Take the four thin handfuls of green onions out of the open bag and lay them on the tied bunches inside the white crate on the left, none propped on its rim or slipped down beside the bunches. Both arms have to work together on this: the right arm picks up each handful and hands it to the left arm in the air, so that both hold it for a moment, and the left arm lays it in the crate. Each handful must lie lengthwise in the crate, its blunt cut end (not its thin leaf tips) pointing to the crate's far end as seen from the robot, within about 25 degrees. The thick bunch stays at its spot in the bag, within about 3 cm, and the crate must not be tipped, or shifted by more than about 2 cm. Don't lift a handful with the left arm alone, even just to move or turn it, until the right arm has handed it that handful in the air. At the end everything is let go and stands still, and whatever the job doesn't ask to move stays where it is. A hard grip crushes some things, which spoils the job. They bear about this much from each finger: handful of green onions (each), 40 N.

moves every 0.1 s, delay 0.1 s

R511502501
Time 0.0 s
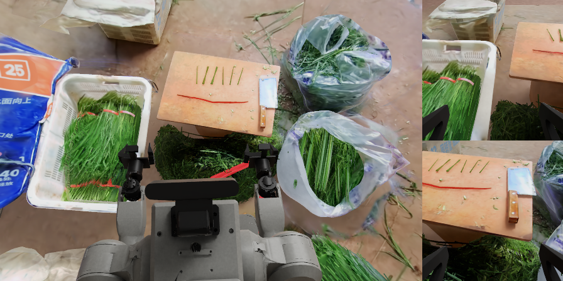C571 R548807354495541591600500505089e551790195 L424801352496537593600504503089e436791193

R525503503
R536505504
R538505505
R536505506499500499500
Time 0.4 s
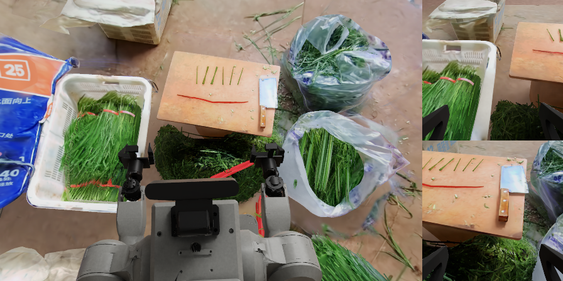C571 R556809354495541591600501505089e554790196 L424801352496537593600504503089e436791193

R536505506497501499500
R537504506495502499500
R537504506494503500500
R537503506494503500493
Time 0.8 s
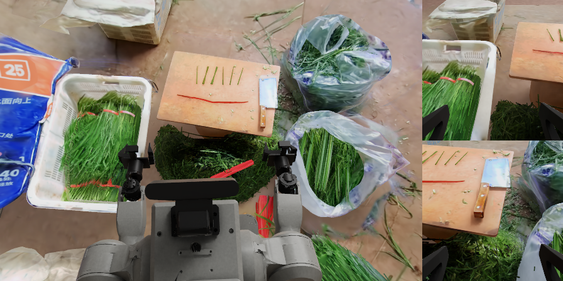C571 R569812356497546589600502503089e559791200 L424801352496537593600504503089e436791193

R537504506494503500493
R537505506493503500492
R537505506493504500495
R536506507494503500492
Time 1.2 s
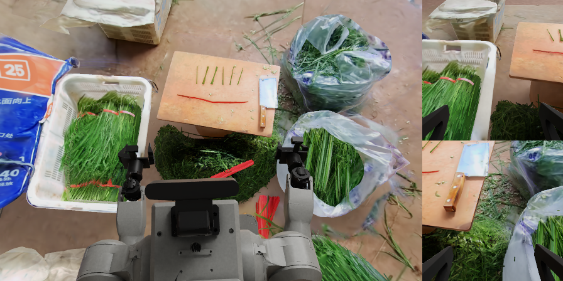C571 R583815358500556583600503498079e564792206 L424801352496537593600504503089e436791193

R535508507494503500495
R536511506493503500493
R536511506493504500495e526499516
R535513506493503500493e527497516
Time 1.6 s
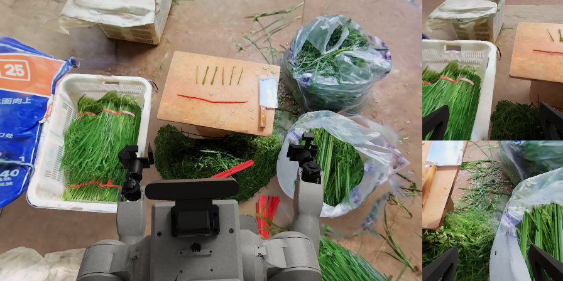C571 R595820360503564577600505493068e570793213 L424801352496537593600504503089e436791193

R536514505493503499500
R534517505493504500493
R531518506493504500495
R529521506493503500492e523496516
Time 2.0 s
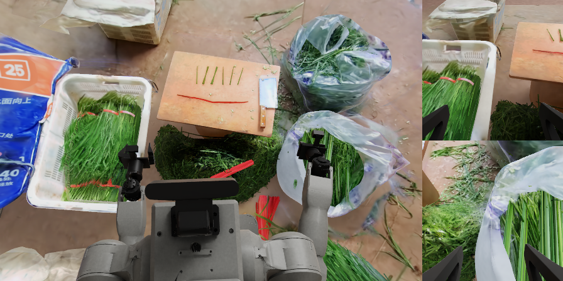C571 R607828362506572569599504487059e577793219 L424801352496537593600504503089e436791193

R529521505493503500495e525495515
R529523503493503499493
R528524504493504499500
R524526505493504500495
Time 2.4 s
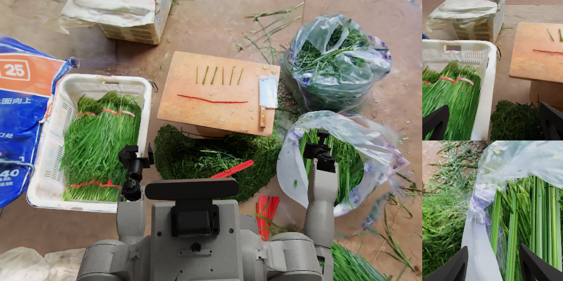C571 R616839363507579560599504483049e583792225 L424801352496537593600504503089e436791193

R521527505493504500500e516497518
R520527504493504500500e517495517
R521524503493503499500
R518513503496503499500
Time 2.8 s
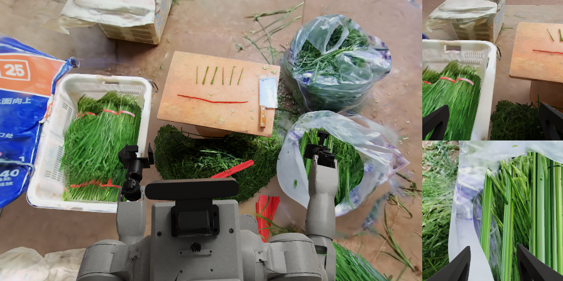C571 R620853364508586551598504478045e586792232 L424801352496537593600504503089e436791193

R514510504498503499500
R511513502497502499500e511496509
R511515501496502499500e514495509
R512509502497501499500
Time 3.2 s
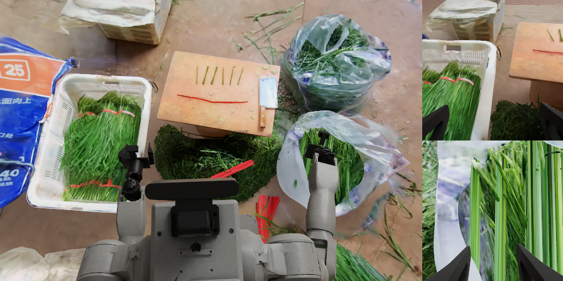C571 R622860364508589545597503475045e587792237 L424801352496537593600504503089e436791193

R516500503
R512499504500501498500
R510502502499501499500e512494504
R510504501e515493503
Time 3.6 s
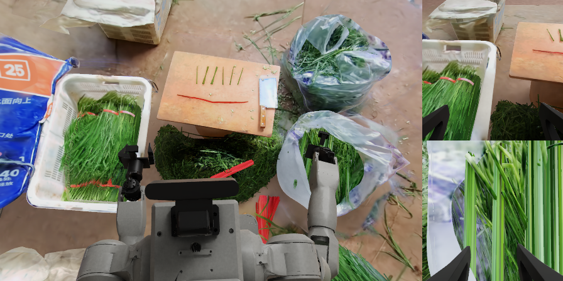C571 R623863364509590543597503474045e589791239 L424801352496537593600504503089e436791193

R512503501499501499500
R514501502499502498500
R511502503
R508500503500501499500e514493503
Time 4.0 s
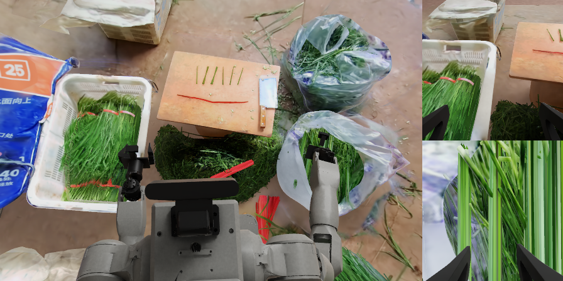C571 R625866364509591541596502473045e592790240 L424801352496537593600504503089e436791193

R507499501e514493501
R510495500
R513494501500501497500
R509496501
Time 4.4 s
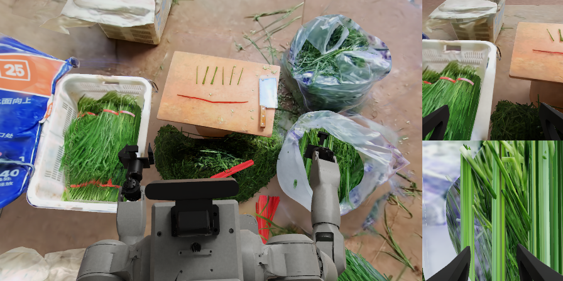C571 R624866365508591541596503473045e594789241 L424801352496537593600504503089e436791193

R508496501
R506498500
R504499500
R502499500
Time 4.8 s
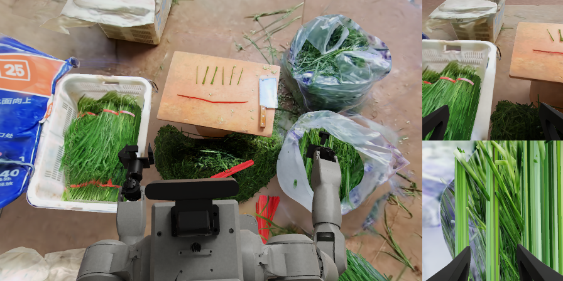C571 R626866365510591540596502473045e595788241 L424801352496537593600504503089e436791193

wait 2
R501501503
R502502505
R502503508
R501501510e511494508
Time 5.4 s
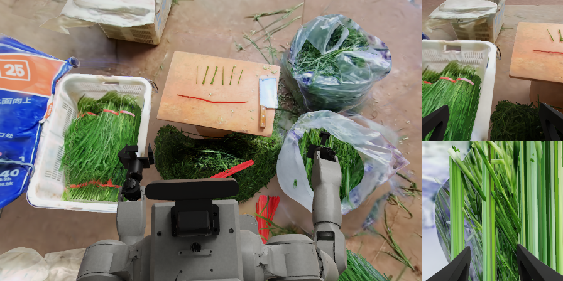C571 R627867365511591540596501472045e596788242 L424801352496537593600504503089e436791193

R500501509e513493507
R504500508
R507500507
R503501509
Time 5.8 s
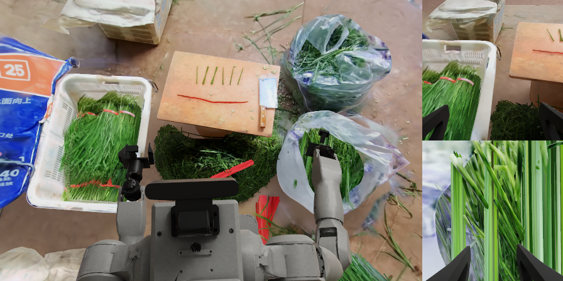C571 R627868368511591540596501472045e599786245 L424801352496537593600504503089e436791193

R500502509e510494508
R500503508e512493508
R504501507
R507500508
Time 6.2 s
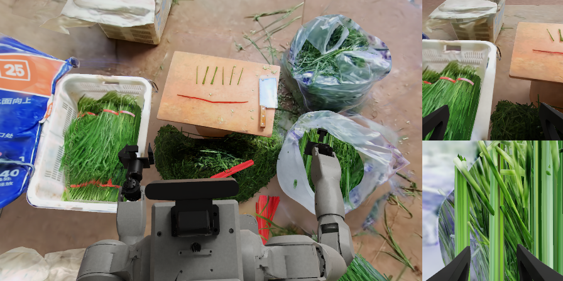C571 R627870370510591540596501473045e601785248 L424801352496537593600504503089e436791193

R502502509
R499504508e507495509
R499504507e509494508
R503503505
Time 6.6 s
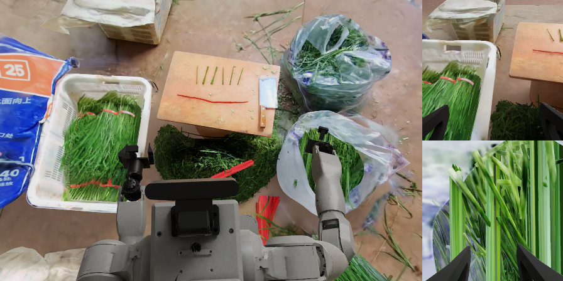C571 R627872373510591540596501473045e602784251 L424801352496537593600504503089e436791193

R506502506
R501504506
R498506505
R498507504e505496506
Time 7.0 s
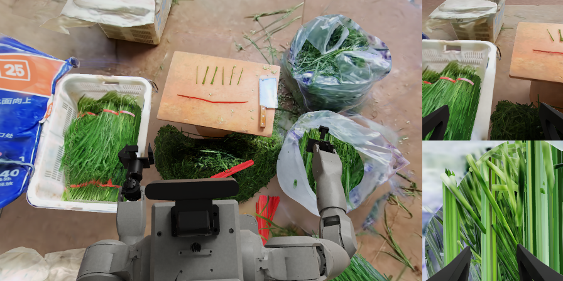C571 R629873374511591540596500472045e603783254 L424801352496537593600504503089e436791193

R498507503e506495506
R500505502
R505503503
R502505503
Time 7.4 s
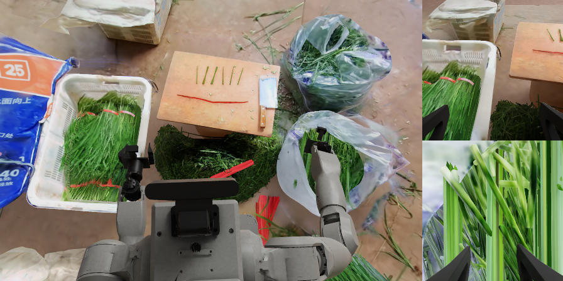C571 R628877374511591540596501473045e604782256 L424801352496537593600504503089e436791193

R499506503
R497507502
R498507501
R497508501e502498505
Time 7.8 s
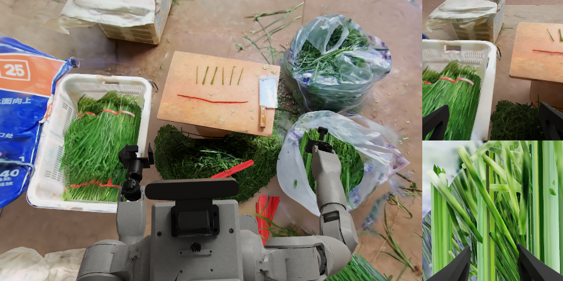C571 R630878375512591540596500472045e604782257 L424801352496537593600504503089e436791193

R497508502e503497505
R498507501
R500500500
R500500500
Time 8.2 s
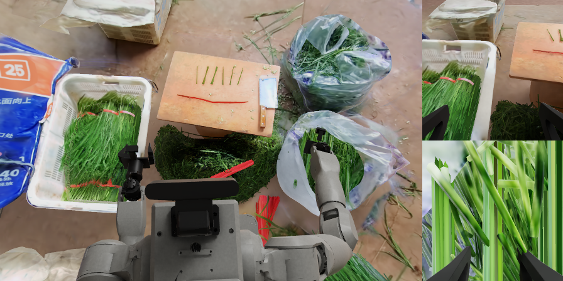C571 R628881375510591540596501473045e604781259 L424801352496537593600504503089e436791193

hold
hold
R499500501500500500495
R499500501500500500495
R499501500500500500492
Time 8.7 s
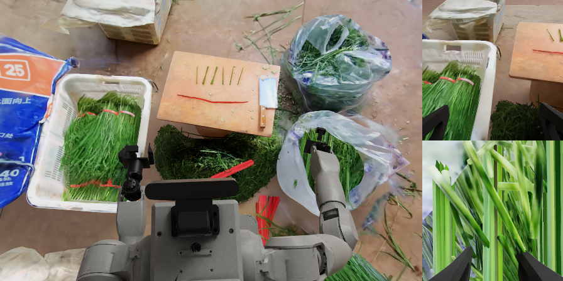C571 R628881376510591540596501473041e604781259 L424801352496537593600504503089e436791193

R499501499499500500492
R500501499499500500492
R500501500500500500492
R500501499500500500492
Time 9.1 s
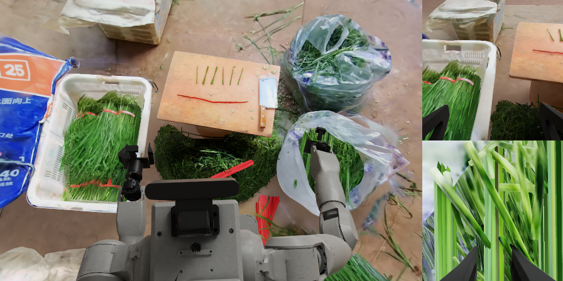C571 R628881376510591540596501473029e604781259 L424801352496537593600504503089e436791193

R500501499500500500492
R501500499500500500492
R501500500500500500492
R500499500500500500493
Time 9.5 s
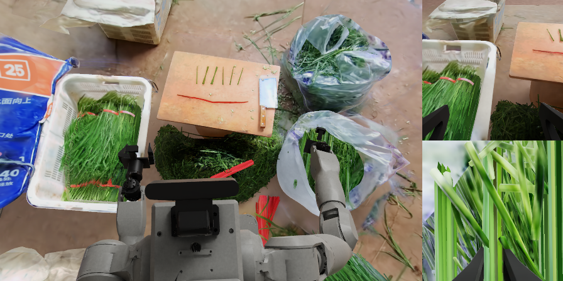C571 R628881376510591541596501473017e604781259 L424801352496537593600504503089e436791193

R500500500500500500494
R500500500500500500495
R499500501500500500495
R500500500500500500506
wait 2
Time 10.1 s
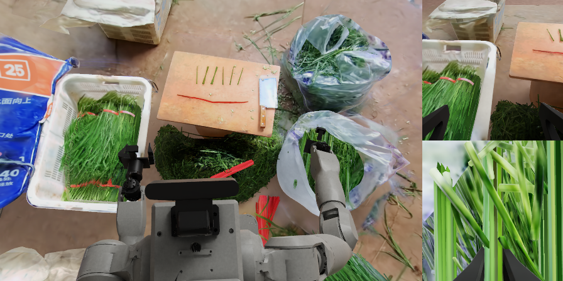C571 R628881376511591540596501473016e604781259 L424801352496537593600504503089e436791193

hold
R500488500 L504501500499501499500
R500475500 L508502499497501497500
R499465501 L513503498496502496500
R500462501 L516503499496502495500
R496462501 L517503499496502494500
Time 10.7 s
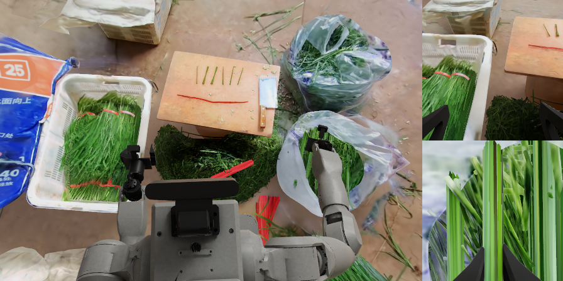C571 R628872376511591540596500472016e607780255 L427802351499541591600500501089e437791193

R491464500e517488487 L516502499496502494500
R485466500501498503500e519486488 L517502499496502495500e499501503
R487464500501497504500 L517502499496502495500e498502504
R488464500502498505500 L516502499496503495500
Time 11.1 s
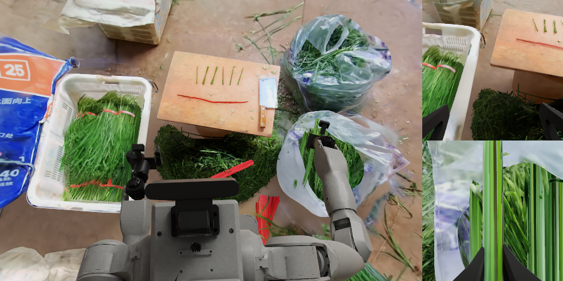C571 R625858375508591540596503473016e613776250 L434804350505546589600492499089e439791194

R483466501502498506500 L514503499496503495500
R477470500501497507500e520482492 L515503499496502495500
R475471499501497507500e524478494 L516503499495502495500
R477468500502497506500 L518503499495502494500e499502505
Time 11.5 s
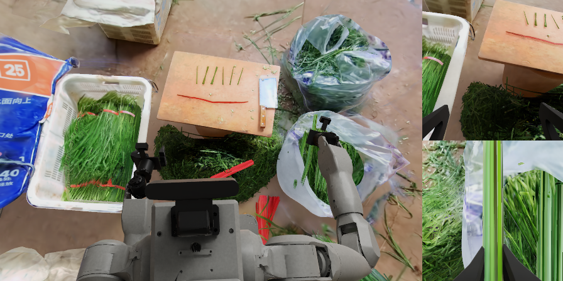C571 R617846375499591541596512475016e617773247 L439806350511551585599485497089e439792196

R480467502503498506500 L517502500496502494500e495502505
R472474501502498507500e514485497 L515502499496503495500
R466478500501497508500e517482499 L514503499496502496500
R466481497501496507500 L515503499496502495494
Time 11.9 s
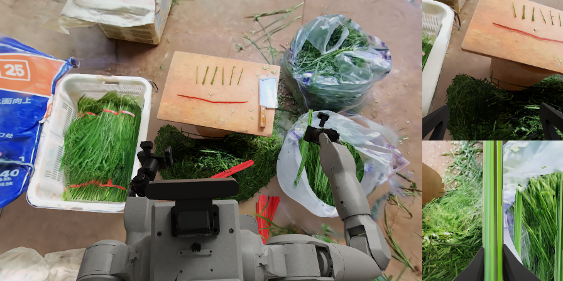C571 R607835375489590543595522478016e622768245 L446806350518555582597477494089e439792198

R474476503503498505500 L518503499495502494494e498502506
R465482502502498507500e510489502 L517503499495502494493e494503507
R460485500502498508500e513485504 L515503499496503495500
R463487499502497506500 L513505499496503496494
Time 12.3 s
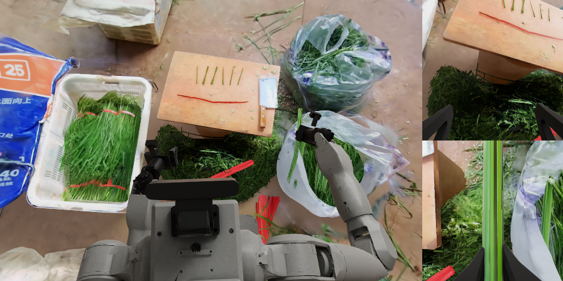C571 R594829373479588543593531481016e625765245 L453808349525558578595468493080e440793200

R470483505503498506500 L515505499495502495500
R463487504502498507500e505494507 L517503499495502495494e495503507
R459490502502498508500e506493508 L518502499496502494500e490503507
R459492501502497508500 L516503499496504495494
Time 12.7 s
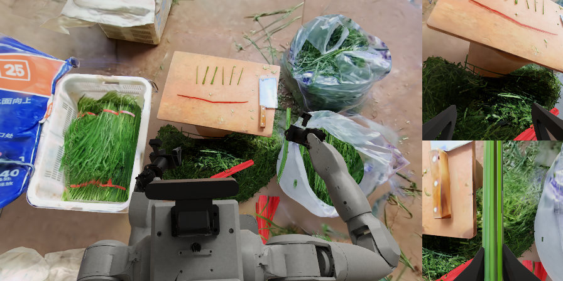C571 R581826373471585544590539483016e627763246 L460809349532560573591460493072e441794202

R466489506503498507500 L510505499495502497500
R461493504503498508500e496504507 L514504499495502495495
R454495502503497509500e496504508 L517502500496502494500e490502508
R457496500502497508500 L516503499496502495494e483503509
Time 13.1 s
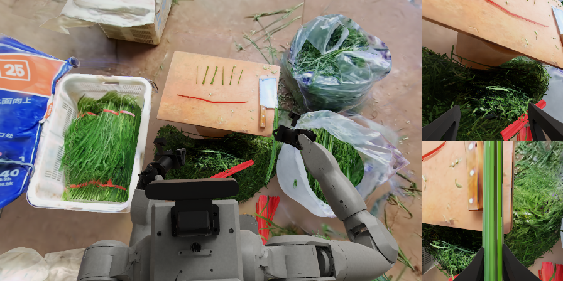C571 R567824372463581544587547487016e626764248 L465811348538562568588454493066e440795204

R463494504503498508500 L514504499496503496500
R459493505503498509500 L510505500496502496494
R456496502502498509500 L516504499495502494500e488502510
R456497501502498509500e489511507 L517503499495502495494e483502511
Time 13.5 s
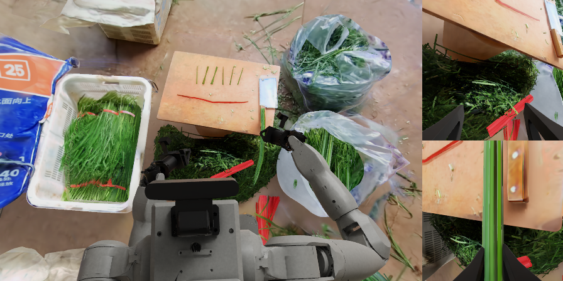C571 R553824372454577544583555490016e622768250 L472813348545563563584446493058e437796207

R457495502502498509500e489510508 L513503500496503496500
R459493503503498508500 L511503501496502497495
R462492506503498508500 L515503499496502495500
R457494503503497509500 L517503498496503495500
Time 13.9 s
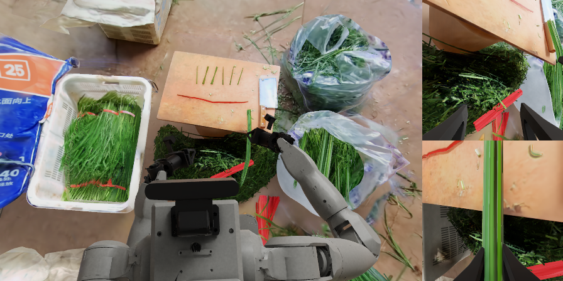C571 R538824371446571545577563493016e617773251 L477814347551564558580441494051e432797210

R457496501502498509500 L515504498495502495500e488502510
R460497501501499506500 L515504499496502496500e486502511
R460497502501499504500 L512504501497502496500
R459496503502499502500 L512504500496502496500
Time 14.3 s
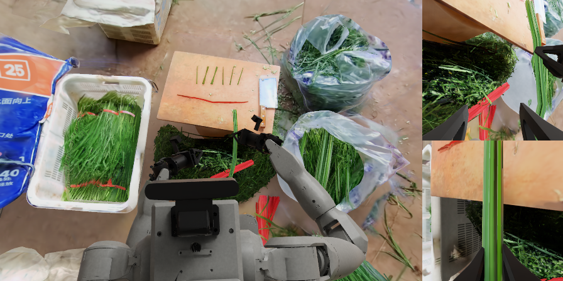C571 R523825370438566543571570495016e610778253 L484815346558562552575434495050e429797213

R461494504 L514503499495502495500e489501512
R474494503 L511501500497502496500e478500513
R478494502 L504501501
R480495502 L498503504
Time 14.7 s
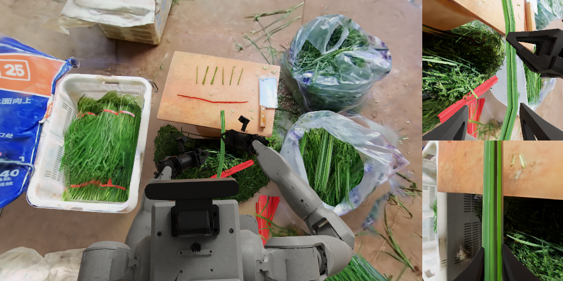C571 R510825370437565543571571496016e602783255 L491816346564561547570429496050e426798217

R479495502 L505502500e479498510
R480494502 L507501499499500499500e471497512
R486495501
R490495502 L492502506
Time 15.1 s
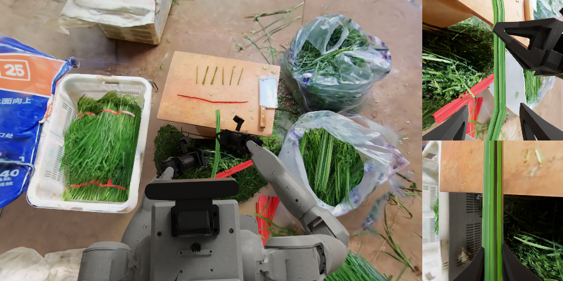C571 R504825370438565544571570496016e599785256 L493817345565561546570428496050e419797219

R491496502 L500501502e476496512
R489495503 L505501499e470495515
R489495502 L500502500
R489496501 L493502506
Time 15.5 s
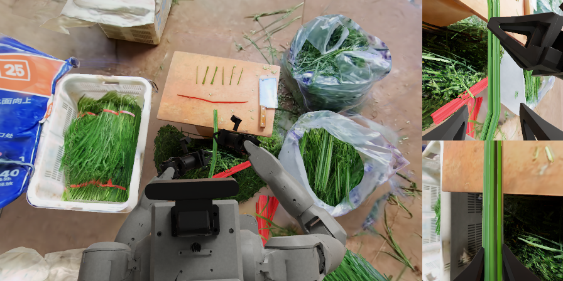C571 R502824370438565544571570497016e597786256 L494817345565561546570428497050e412796223

R490497501 L500500502e482496512
R491496501 L503500500e478495513
R494496501 L498501501
R497496502 L493500506
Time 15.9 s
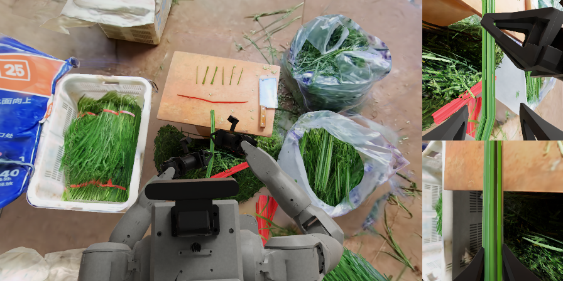C571 R499824370438565544571571497016e595787257 L494817345565561546570429497050e406795226

R498496502
R498496502
R498497501
R498499500
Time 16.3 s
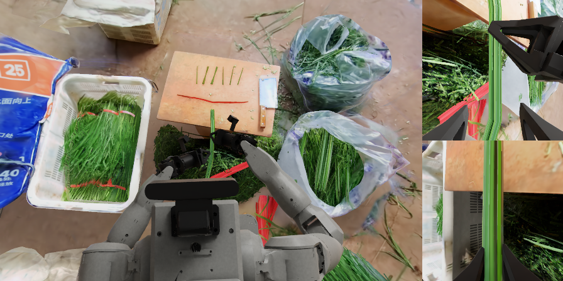C571 R499824370438565544571571497016e595787257 L493817346564561547571429497050e405794227

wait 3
L506505501500500500495
L510510503500500500495
L512511503500500500493
L508506503e495499511
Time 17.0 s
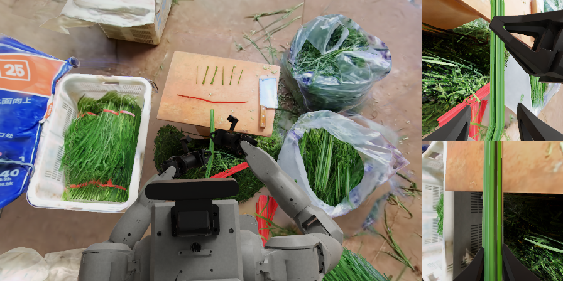C571 R499824370438564544571571497016e595787257 L495820347563562547571430497044e406795228

L506504504500500499492e491498512
L502504504500501500493
L500506505
L503505503
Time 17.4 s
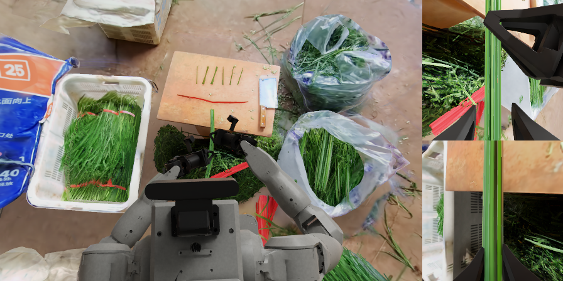C571 R498824370437564544571571497016e595787257 L498822348564561546571429497034e405795231

L505505501
L506504502
L504502502
L501500501501500500495e496499504
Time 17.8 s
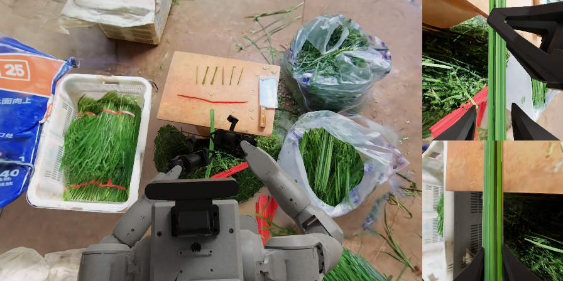C571 R498824370437564544571571497016e595787257 L499825348563562546571430497034e406795232

L500499501501500500495e494498503
L499500500500500500492
L498500501500500500492
L499500501500500500492
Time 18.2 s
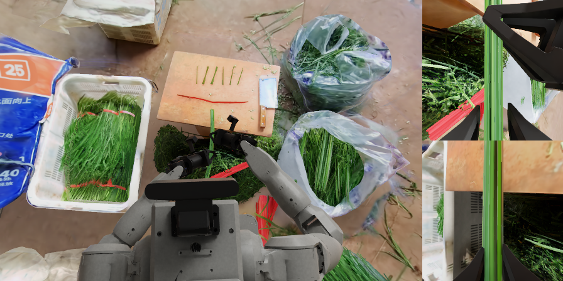C571 R498824370437564544571571497016e595787257 L501825348564561547571430496024e405795233

L499500500500500500492
L499500500500500500492
L500500500500500500493
L500500500500500500493
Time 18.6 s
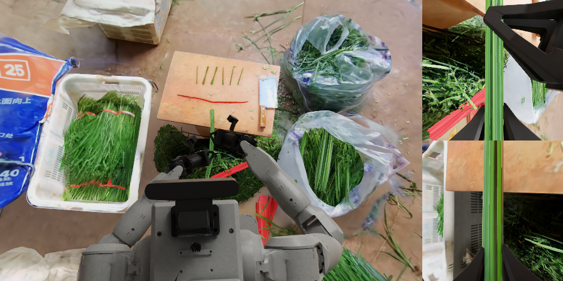C571 R498824370437564544570571497016e595787257 L500825348564561547571430496016e405795233

L500500500500500500495
L500500500500500500506
hold
hold
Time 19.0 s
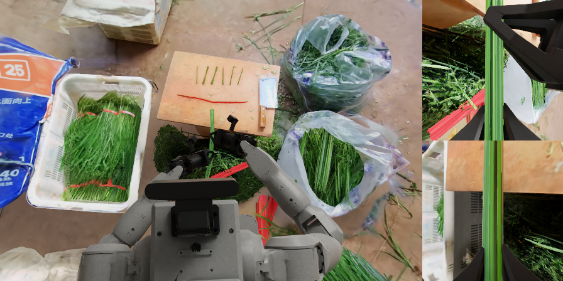C571 R498824370437564544570571497016e595787257 L500825348564561547571430496016e405795233

hold
hold
R501500500500500500528
R501500500500500500529
R501500500500500500518
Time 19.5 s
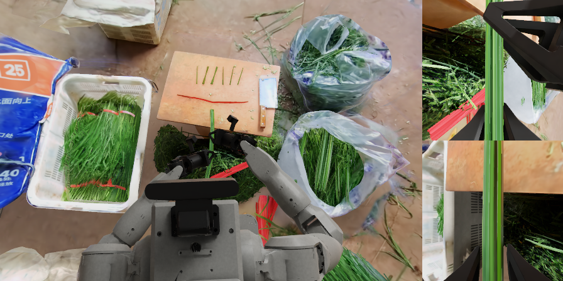C571 R498824370437564544570571497034e595787257 L500825348564562547571430496016e405795233

hold
R506494499
R512488499
R517484498 L491499501
